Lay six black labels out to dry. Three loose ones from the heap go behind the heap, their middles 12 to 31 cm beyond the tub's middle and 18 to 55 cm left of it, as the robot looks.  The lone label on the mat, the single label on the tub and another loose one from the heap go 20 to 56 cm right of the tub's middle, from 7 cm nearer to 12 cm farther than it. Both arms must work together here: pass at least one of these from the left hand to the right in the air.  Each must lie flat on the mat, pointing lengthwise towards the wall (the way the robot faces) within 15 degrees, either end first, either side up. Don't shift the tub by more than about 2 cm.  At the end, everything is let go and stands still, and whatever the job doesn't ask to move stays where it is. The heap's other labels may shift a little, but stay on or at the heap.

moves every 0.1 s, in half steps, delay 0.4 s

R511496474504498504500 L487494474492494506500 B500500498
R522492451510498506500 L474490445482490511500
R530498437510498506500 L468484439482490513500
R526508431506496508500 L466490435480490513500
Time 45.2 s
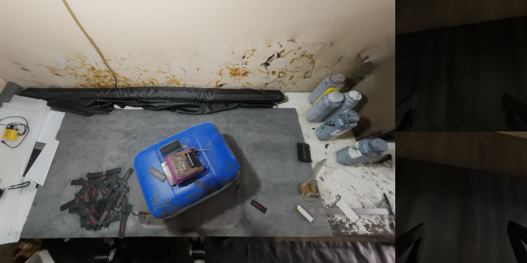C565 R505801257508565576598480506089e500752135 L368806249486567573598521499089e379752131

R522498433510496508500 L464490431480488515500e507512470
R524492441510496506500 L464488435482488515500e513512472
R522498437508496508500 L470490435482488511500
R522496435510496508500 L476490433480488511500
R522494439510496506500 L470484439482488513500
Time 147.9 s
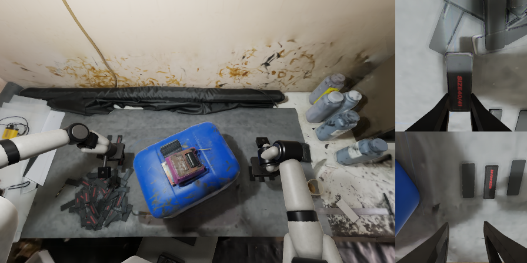C565 R557677291500600500600500500037e553606221 L410692312507600499400507503021e376578267

L506502553506498504490
L503502571506496506490
L511498545
L513506538504500499490
L509518537503500501490
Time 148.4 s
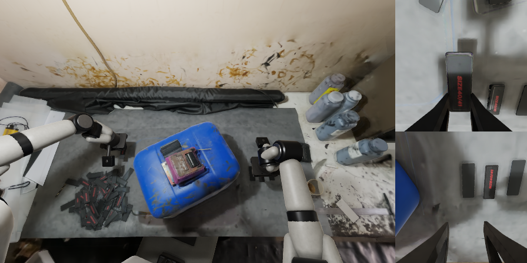C565 R557677291500600500600500500037e553606221 L409692327502600505400502500021e382583270

L509520539503498501490
L520516521
L522514514
L513518506
L512522498
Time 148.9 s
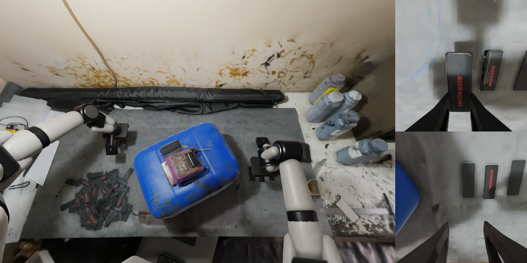C565 R557677291500600500600500500037e553606221 L408695338498600509400498498021e389589274

L513520495
L514516497
L511516494
L513518494
L510516492
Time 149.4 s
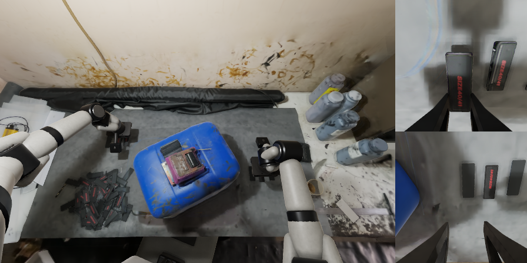C565 R557677291500600500600500500037e553606221 L409698341498599510400498499021e394593276

L512512492499500496518
L512506492499500496518
L508504493499500496514
L509502497
L509502497
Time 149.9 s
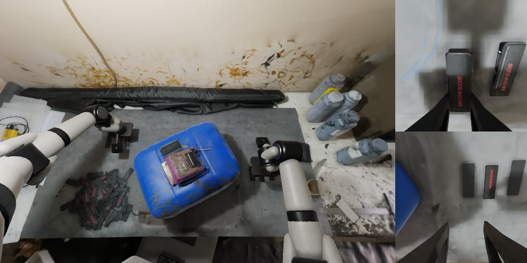C565 R557677291500600500600500500037e553606221 L409701341498600510400498499030e397595277

L509500497
L507500495
L506500498
L504500499
hold
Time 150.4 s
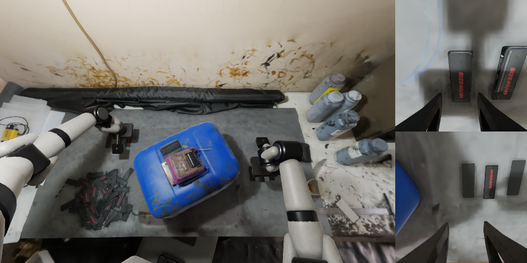C565 R557677291500600500600500500037e553606221 L409702340499600509400499499037e397595277

hold
hold
L499464498
L499428496
L480406492
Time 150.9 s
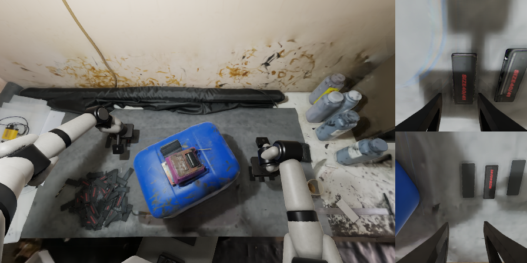C565 R557677291500600500600500500037e553606221 L411701340501600509400501499037e394592276

L465402491503500508500
L463408479503500508500
L466416467502498506500
L470448481
L475476500502498506500
L487494505
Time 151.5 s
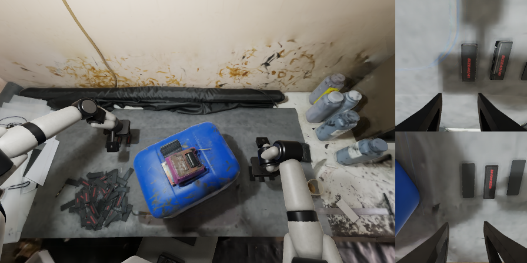C565 R557677291500600500600500500037e553606221 L411683335502600508400502500037e384583273

L492498503
L492498501
L492500501
L494498502
L496498501
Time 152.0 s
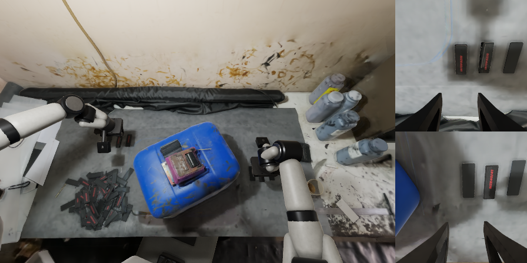C565 R557677291500600500600500500037e553606221 L409677333501600509400502499037e379574270

hold
hold
hold
hold
hold
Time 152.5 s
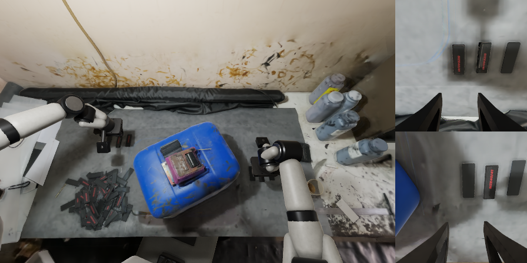C565 R557677291500600500600500500037e553606221 L408677333500600509400501499037e379574270

hold
hold
hold
hold
hold
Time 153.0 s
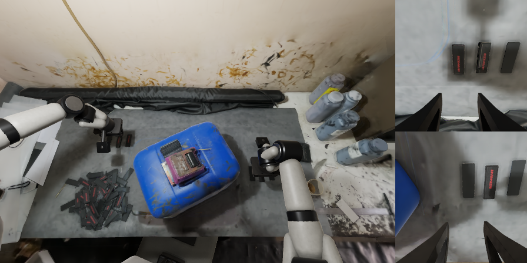C565 R557677291500600500600500500037e553606221 L408677333500600509400500499037e379574270

hold
hold
hold
hold
hold
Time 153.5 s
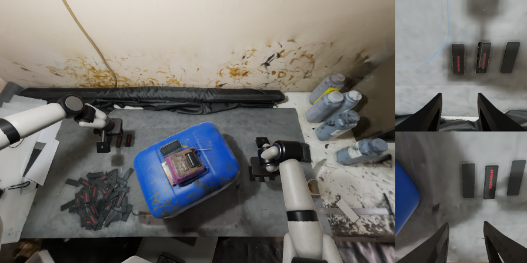C565 R557677291500600500600500500037e553606221 L408677333500600509400500499037e379574270

done
